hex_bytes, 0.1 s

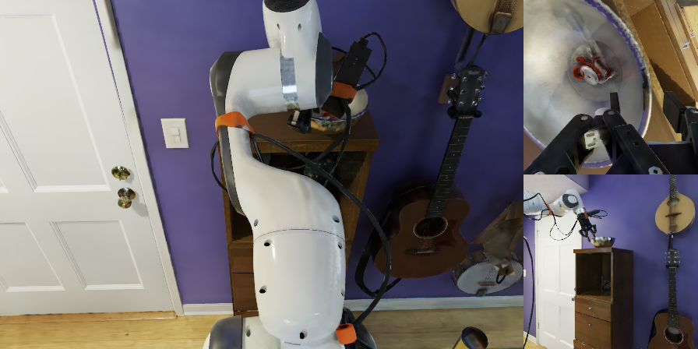R 104 535 757, 20 90 39, -40 44 -80, 46. Camera 1199, 0 68 74, 100 0 0

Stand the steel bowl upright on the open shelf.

80080080080080080078A
